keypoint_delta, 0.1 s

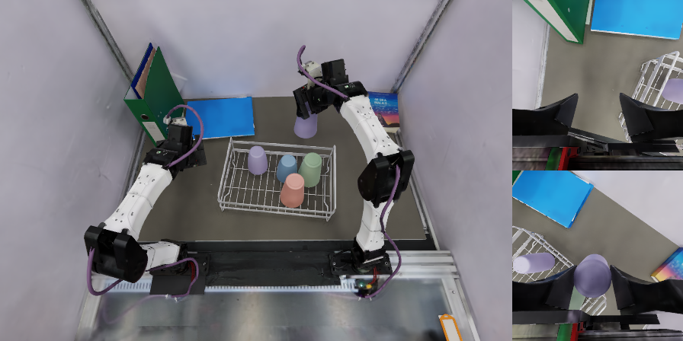R 152 710 655, -41 69 60, 83 1 56, 68. L -272 763 480, -21 73 65, 97 6 24, 86. Camera 944, -3 87 49, 100 4 0

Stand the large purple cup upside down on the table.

R522524524516495515467494487
